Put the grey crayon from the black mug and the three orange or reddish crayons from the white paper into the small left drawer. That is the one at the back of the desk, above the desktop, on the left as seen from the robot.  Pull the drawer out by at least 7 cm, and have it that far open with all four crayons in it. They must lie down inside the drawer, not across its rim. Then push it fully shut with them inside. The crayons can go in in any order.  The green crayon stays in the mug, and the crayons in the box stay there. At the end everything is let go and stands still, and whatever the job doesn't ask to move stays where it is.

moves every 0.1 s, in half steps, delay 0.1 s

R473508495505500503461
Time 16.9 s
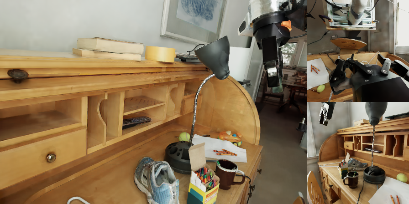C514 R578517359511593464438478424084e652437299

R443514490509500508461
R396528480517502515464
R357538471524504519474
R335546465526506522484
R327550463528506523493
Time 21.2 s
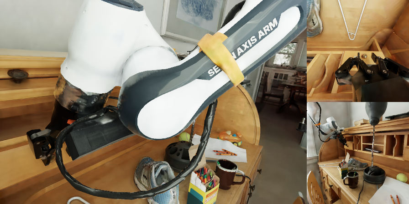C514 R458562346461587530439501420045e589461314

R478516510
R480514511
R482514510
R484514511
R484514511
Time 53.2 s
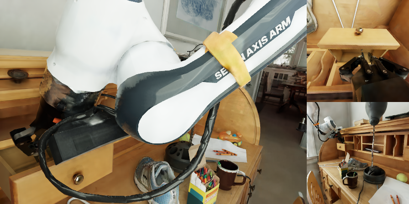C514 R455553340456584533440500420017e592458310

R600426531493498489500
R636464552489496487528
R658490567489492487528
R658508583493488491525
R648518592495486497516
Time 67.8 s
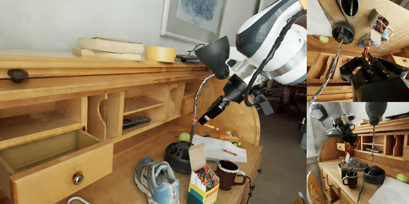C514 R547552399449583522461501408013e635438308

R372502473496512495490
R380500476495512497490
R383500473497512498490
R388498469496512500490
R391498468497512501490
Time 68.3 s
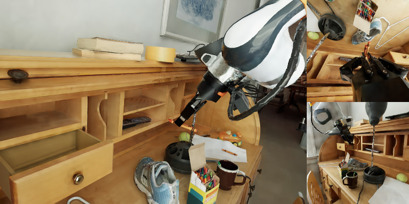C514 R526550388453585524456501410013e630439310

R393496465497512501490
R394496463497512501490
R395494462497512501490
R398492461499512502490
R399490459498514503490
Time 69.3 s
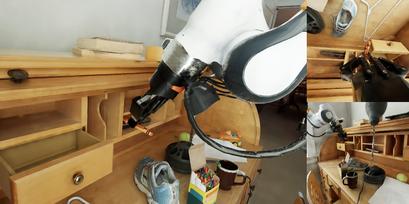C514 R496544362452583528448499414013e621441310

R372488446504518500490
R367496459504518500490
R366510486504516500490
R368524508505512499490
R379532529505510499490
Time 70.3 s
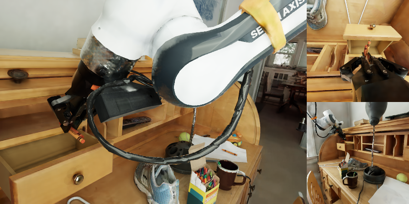C514 R463545349452582531443498418013e601451312

R471510522504508498490
R477508519505508496490
R480508518505508496490
R480508518505506496490
R481506517505506499490
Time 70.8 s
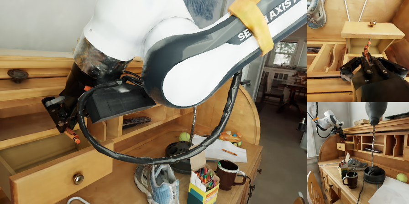C514 R461546350454583532441499419013e598453312

R483502513
R488498509
R494496506
R499494502
R503496502
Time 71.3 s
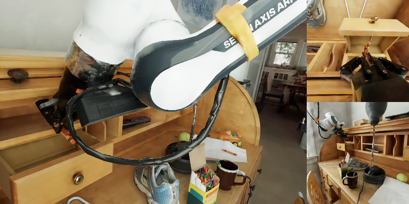C514 R458546351455582535440501420013e595455312

R505498499
R505498499
R505498499
R505498499
R505498499
R505500499
R505500499
R505500499
R505500499
R505500499
R505500499
R505500499
R505498499
R504498498
R504498498
hold
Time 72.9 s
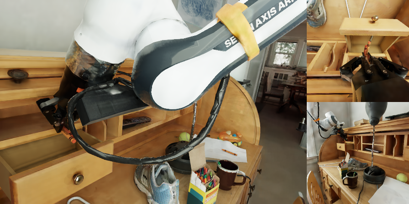C514 R459546352455582535440501420013e596455312

hold
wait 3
R497508501
R497514501
R497532501
R496546500
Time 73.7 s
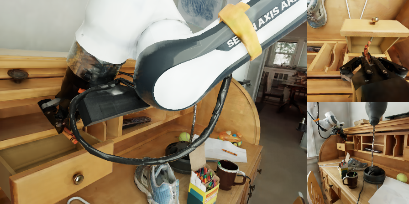C514 R460547351455582535440501420013e596455312

R490562501
R487572502
R483560502
R484558500
R484550500
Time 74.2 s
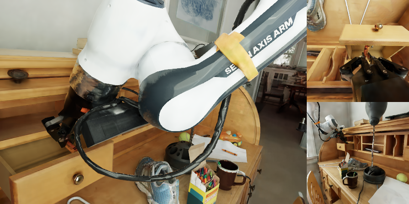C514 R461556351456583535440501420013e593457312

R484544500
R484540500
R484530500
R484528500
R484528500
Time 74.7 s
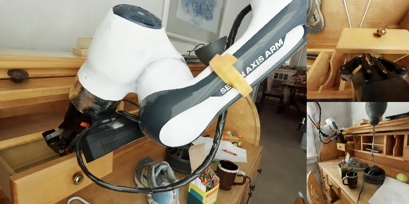C514 R461562351456583535440501420013e591459312

R484530500
R484532500
R484530500
R484528500
R484522500498498503514
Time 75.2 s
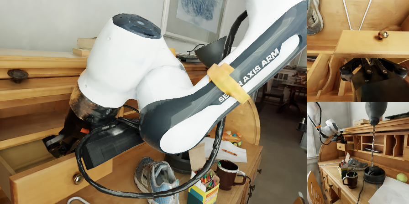C514 R461564351456583535440501420013e590460312

R484518500499498502512
R486514501499498502512
R486512501
R484510500
R484510500
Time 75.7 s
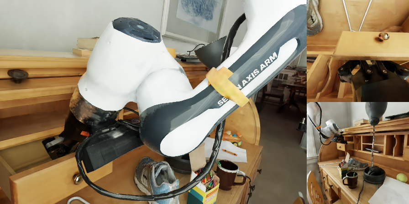C514 R461566351456583535440501420025e589461312

R486510501
R485506503
R486502504
R488500505
R492498505
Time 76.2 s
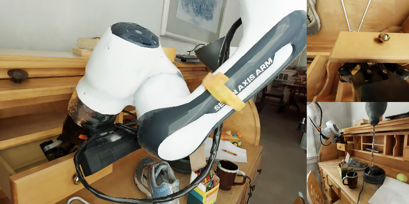C514 R459567351455582534440500420025e588462312

R498498503
hold
hold
hold
hold
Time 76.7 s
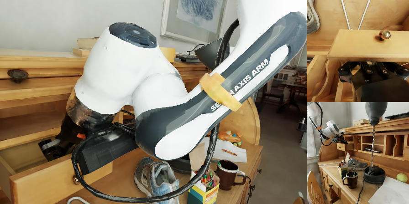C514 R459567352455582534440500420025e588462312

hold
hold
hold
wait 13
R503478499
R503454499
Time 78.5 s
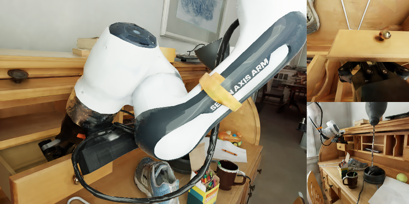C514 R459567351455582534440500420025e588462312

R505412499
R509380501
R543378506499502495500
R575390511497502489500
R624428526493500484500
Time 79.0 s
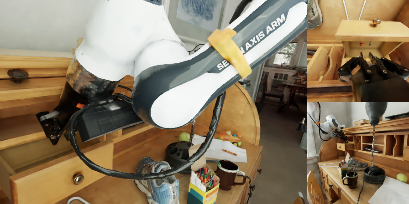C514 R460549352454583533441499420025e596455313

R659460538491498481500
R675490561491496483500
R676508576494492487500
R663520586498490492500
R647524589501486498500
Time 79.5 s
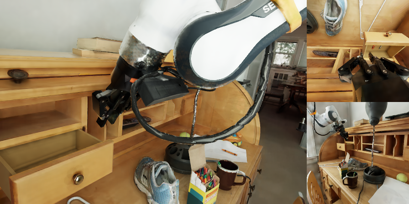C514 R484545363460588527442499418025e611446313

R630524586502486501500
R620522580502486504500
R609516571504488505500
R603512565504490505500
R599508561504492505500
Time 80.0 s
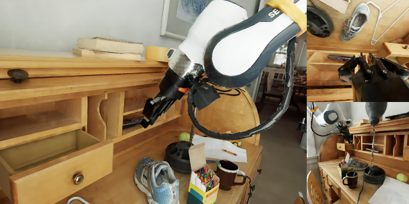C514 R509551383458587524450499414025e621442314

R597504557504494505500
R598500555507496504500
R597498552507496504500
R600496552506498506500
R602494551506498506500
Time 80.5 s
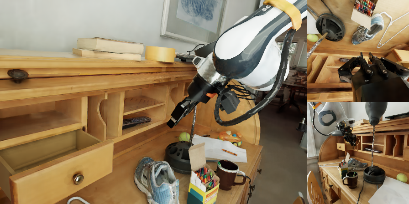C514 R527554394455586524452499413025e626440314

R609490552508500507500
R615488553507500509500
R627486556507502509500
R636484557506502510500
R645484557505502512500
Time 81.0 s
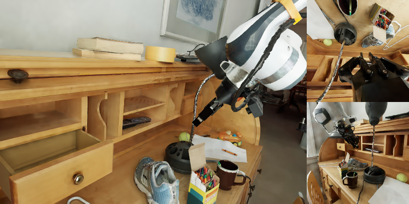C514 R552554406452583529449501414025e633438312

R651482559504502514500
R646488563505502512500
R640498570503502511500
R622520581500502504500
R606540592497502501500
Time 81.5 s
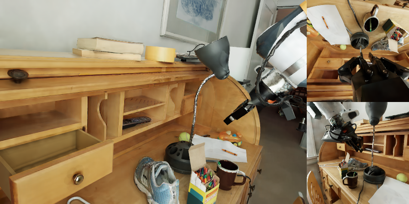C514 R582555419449579533446501416025e639438313

R587566612491504495500
R574588631490504489500
R567608646489504484500
R567622655486504480500
R566626657486504480500
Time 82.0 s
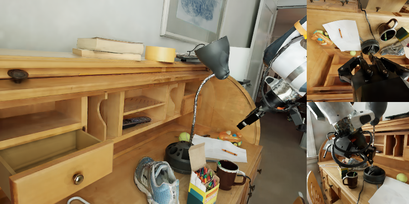C514 R600568436454583532443500418025e635443327

R568624656486504480500
R560612642487504483500
R554598629487504483500
R539576607489504487500
R529558589490502489500
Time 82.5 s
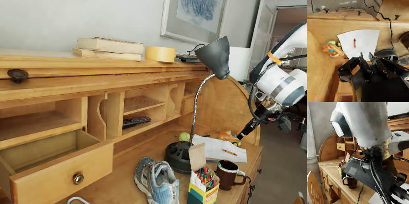C514 R612587456464589528440500420025e627456348

R515534565492502493500
R508518546496500495500
R502506532
R500502523
R500500521
